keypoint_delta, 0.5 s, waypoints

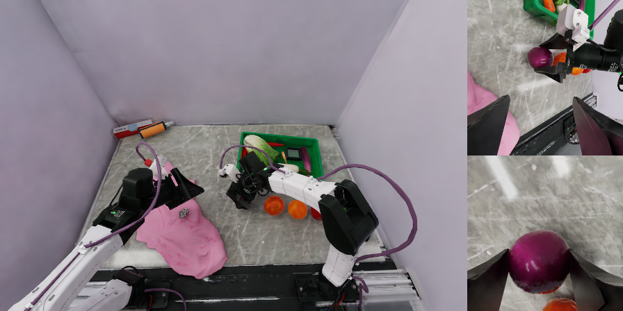R 32 767 385, -51 85 15, 39 8 92, 69. L -129 619 332, 58 47 66, 66 -75 -4, 75. Camera 823, 0 79 62, 100 -1 0

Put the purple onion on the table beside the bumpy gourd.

R499487501497497474508508505 L500500500503497500497504500
